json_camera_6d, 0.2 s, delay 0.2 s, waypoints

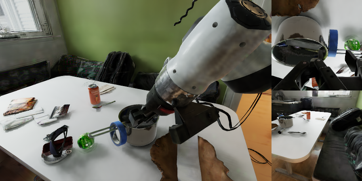R 18 97 419, -36 58 73, -82 18 -55, 45. Camera 445, -2 -90 -43
{"arm": {"position": [0.018, 0.097, 0.419], "rotation": [0.450, 0.796, -0.404, -0.817, 0.184, -0.547], "gripper": 0.045}}

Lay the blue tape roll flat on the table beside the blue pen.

{"arm": {"position": [-0.005, 0.117, 0.432], "rotation": [0.335, 0.874, -0.352, -0.841, 0.109, -0.529], "gripper": 0.045}}
